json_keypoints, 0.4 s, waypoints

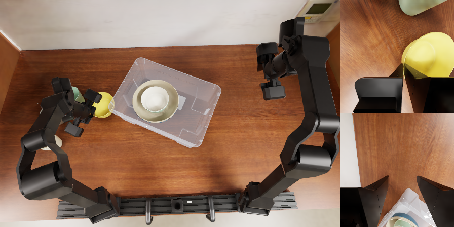R 424 -313 215, 29 -5 -96, -96 -8 -28, 50. L 356 351 59, 23 -4 -97, 85 -47 22, 0. Camera 66 28 794, 36 -1 -93, -3 -100 0
{"right": {"points": [389.9, -306.8, 329.6, 457.5, -310.2, 224.6, 390.9, -315.8, 205.0]}, "left": {"points": [327.5, 355.7, 176.0, 364.3, 346.6, 61.7, 347.0, 356.2, 57.2]}}

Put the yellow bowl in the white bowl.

{"right": {"points": [389.7, -306.8, 329.3, 457.2, -310.1, 224.3, 390.9, -315.7, 204.8]}, "left": {"points": [345.6, 308.7, 325.3, 397.1, 309.1, 216.5, 379.3, 315.5, 209.9]}}
